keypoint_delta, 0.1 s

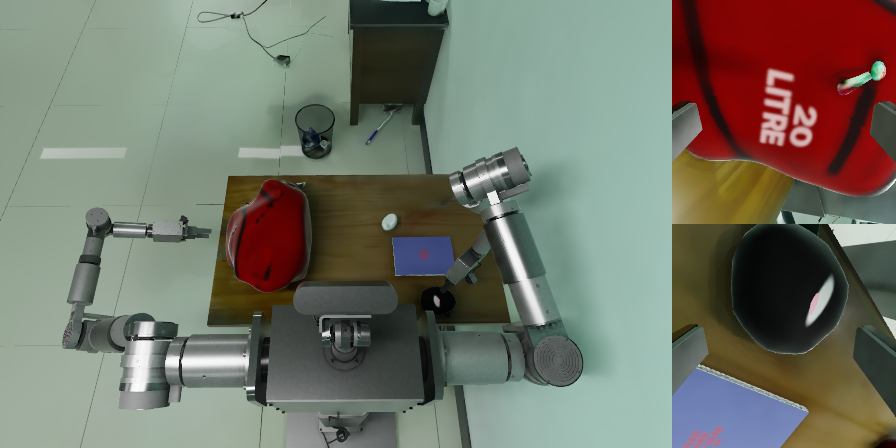R 361 1256 461, -30 91 -28, -67 -41 -62, 70. L -427 1187 609, 92 36 13, 38 -88 -27, 80. Camera 1344, 0 88 48, 100 0 0

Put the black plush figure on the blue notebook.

R501516500502502503496499497 L500500500
